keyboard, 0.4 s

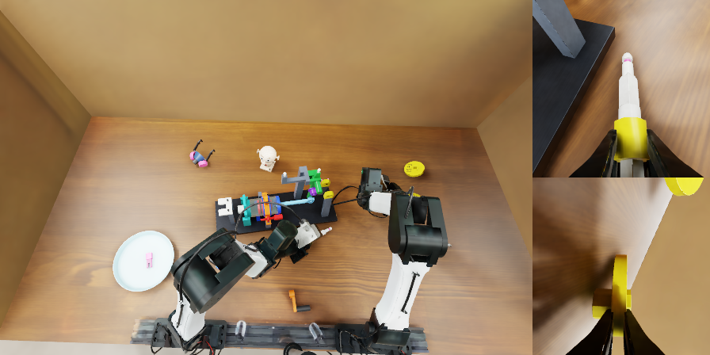R 485 862 391, 93 35 12, 30 -90 33, 9. L 142 878 261, 74 56 36, 44 0 -90, 21. Camera 895, 0 87 49, 100 0 0

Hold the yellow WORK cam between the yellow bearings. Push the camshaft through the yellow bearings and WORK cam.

R> a1 r38 w10 i3 x9 L> r30 i1 q1 l1 x12
